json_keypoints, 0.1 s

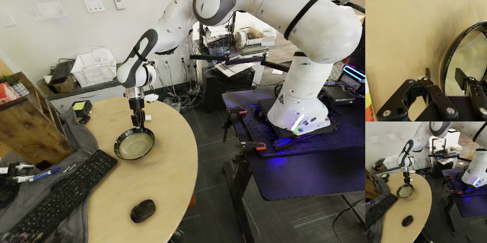R 660 -139 46, 3 52 -86, 10 85 52, 50. Camera 428 460 661, 1 -71 -70, -99 8 -10
{"arm": {"points": [656.4, -200.9, 149.0, 656.7, -168.7, 28.3, 663.7, -109.5, 64.2]}}

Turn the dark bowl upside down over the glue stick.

{"arm": {"points": [658.5, -201.2, 148.5, 663.1, -153.1, 37.7, 666.0, -127.6, 52.9]}}
